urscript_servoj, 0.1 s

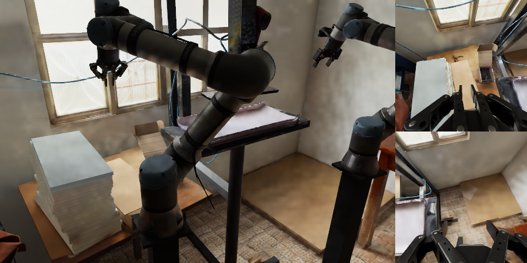R joints -72 -54 -113 -78 83 17, 374 -528 561, 44 1 -90, -1 -100 -1, 88. L joints -44 -54 -110 -85 71 41, 374 543 573, 47 1 -88, 3 -100 0, 23. Camera -769 673 824, 85 -37 -38, -40 -92 0
servoj([-1.2572, -0.9478, -1.9688, -1.3560, 1.4409, 0.2898]) # right
rq_move(0) # right
servoj([-0.7626, -0.9435, -1.9283, -1.4820, 1.2413, 0.7070]) # left
rq_move(188) # left

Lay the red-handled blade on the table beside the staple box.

servoj([-0.8163, -1.0304, -1.9069, -1.4641, 1.2505, 0.6884]) # left
rq_move(189) # left
